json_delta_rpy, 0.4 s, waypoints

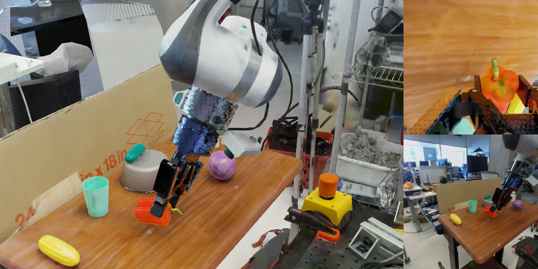R 509 103 67, 17 47 -87, -22 88 43, 47. Camera 50 649 559, 51 -74 -44, -82 -57 0

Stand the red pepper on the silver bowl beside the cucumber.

{"arm": {"position": {"x": 39.7, "y": -34.9, "z": 29.8}, "rotation": {"roll": 17.8, "pitch": 22.3, "yaw": -29.4}, "grip": 0.07}}
